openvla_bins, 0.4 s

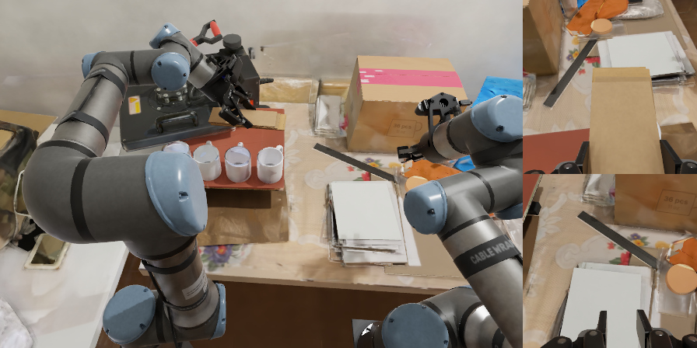R 367 -41 828, -4 16 99, 99 -8 6, 29. L -31 -162 962, 65 53 54, -14 79 -60, 64. Camera 968, 0 -63 -78

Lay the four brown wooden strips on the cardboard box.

128 128 128 128 128 128 85 207 98 151 128 98 90 69
